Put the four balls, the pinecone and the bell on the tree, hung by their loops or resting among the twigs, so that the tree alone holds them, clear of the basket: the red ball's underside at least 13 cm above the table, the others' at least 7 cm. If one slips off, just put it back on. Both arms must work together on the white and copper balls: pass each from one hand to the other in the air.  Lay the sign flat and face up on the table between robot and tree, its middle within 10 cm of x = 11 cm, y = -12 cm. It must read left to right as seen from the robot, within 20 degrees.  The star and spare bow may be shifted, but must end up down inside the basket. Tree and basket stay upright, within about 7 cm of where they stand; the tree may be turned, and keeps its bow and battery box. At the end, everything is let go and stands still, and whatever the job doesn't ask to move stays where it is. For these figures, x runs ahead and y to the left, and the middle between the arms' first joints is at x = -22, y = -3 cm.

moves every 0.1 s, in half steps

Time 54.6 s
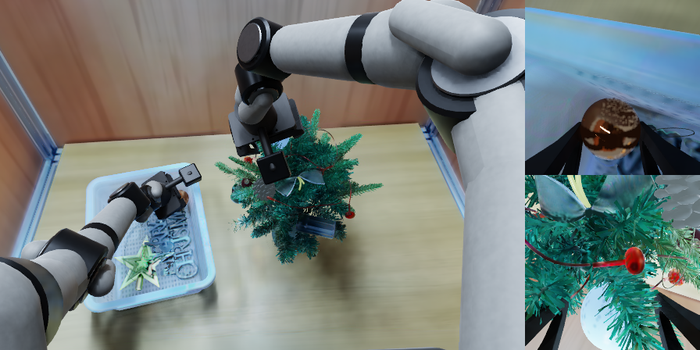C551 R507634377531589533408537485070e540544306 L448714401526584548551530420044e439619307

R486472507 L496484494
R481464511 L486470499
R479450513 L478456509502496504490
R475438517 L473446515504496504490
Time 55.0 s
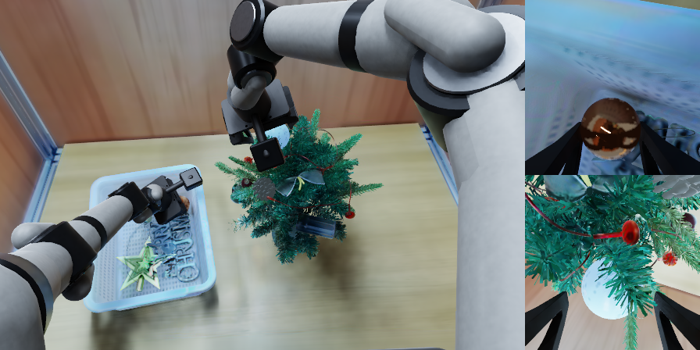C551 R504627379530590533408536485070e538543305 L448713397526586544551527418044e435615307

R467434510502506506500 L483436523508496502490
R460440498499510514500 L489434523508498502490
R447454477492520532500 L487440517506498502490
R436464463490530548500 L487442515506498502490
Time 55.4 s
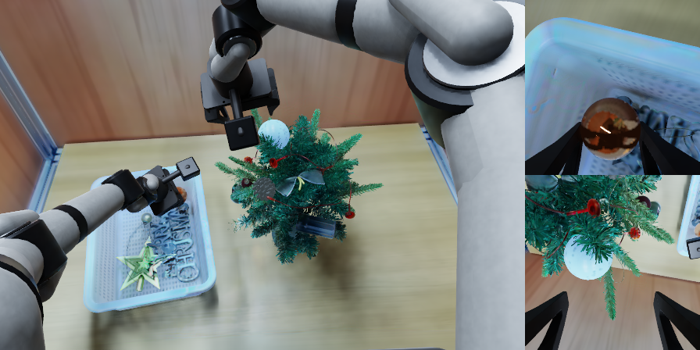C551 R493618376517595527402520492070e537540304 L448704398526585545551527419044e427610304

R442474461489534554500 L487436509502498494490
R446482463489534554500 L488428501499498486490
R450490469489534556500 L481408479492500466490
R453496472489534556500 L478396461485502447490
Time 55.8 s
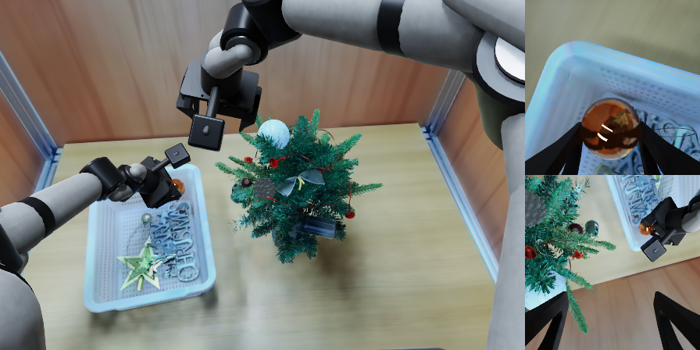C551 R482615370489597519402486512070e545538301 L449694395538583542555516418044e419604301

R459504472487532557500e560512495 L472390453483502441490
R463516472485532555500e560522499 L474388453483502441490
R459522474483534557500 L493384450483504439490
R451516473483532557500 L499386446483502439490
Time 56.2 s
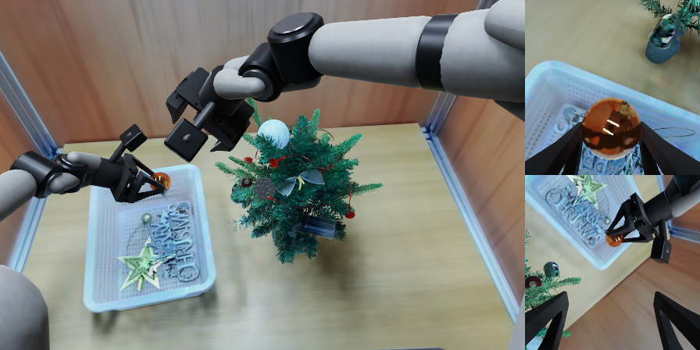C551 R471617364450585518424447537070e556542301 L446671381575560528550475417044e404595290

R454520470483530555500 L501388442483504439490
R458528470483532555500 L499386444485504439490
R460530468483532553500 L499386446485504439490
R460528468485530549500 L505388444483504439490
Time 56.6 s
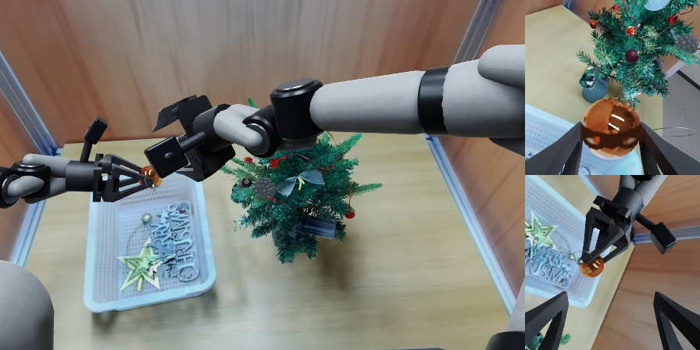C551 R461620358425561524459428556070e561550304 L448650368595524519529445422044e397591281

R471522476488520535500 L503396446483504441490
R483518483491512522500e513540515 L501402448483504445490
R492508494495508510500 L500428462488504461490
R494502494496502504500 L501452476493504476490
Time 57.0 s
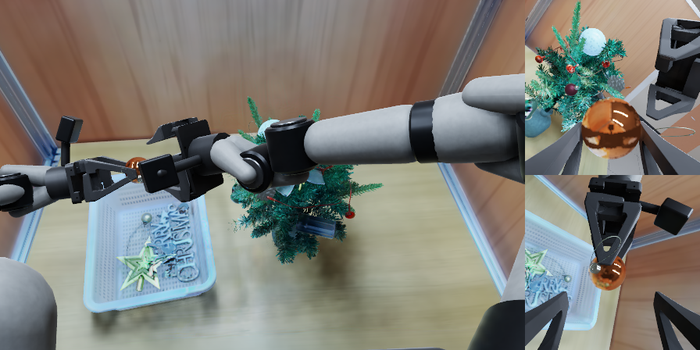C551 R458624355419552527473427563070e563557306 L448634359598493516507431428044e394587276

R502496504 L503474490497502490490
R502496504 L504486496
R502498504 L502490502e496504494
R502498504 L502488504e496504496
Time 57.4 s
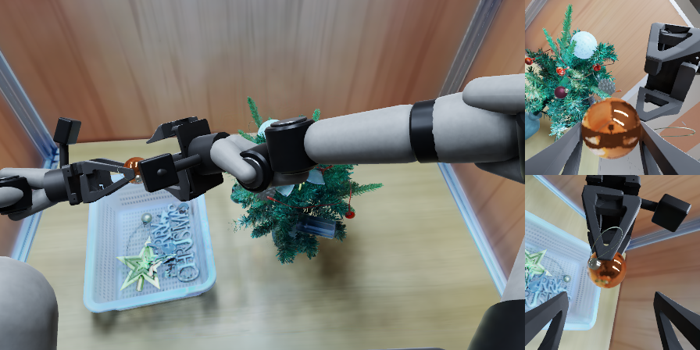C551 R458624355419552527474426562070e564557306 L448632358598489515503430429044e394587275

R502498502 L502492504
L502496502
L500494504
L500496504
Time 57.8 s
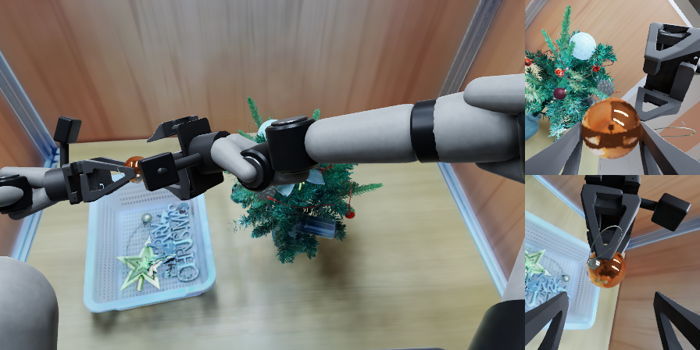C551 R458623355419552527474426562070e564557306 L448632358598489515503430429044e394588274

hold
hold
hold
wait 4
R488510505
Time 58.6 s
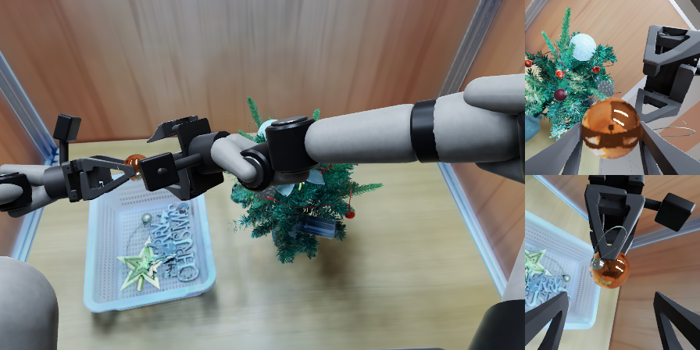C551 R458624356419552527474426562070e563557307 L448632358598490515504430428044e394588274

R475520511
R461530514
R453534512
R455528512
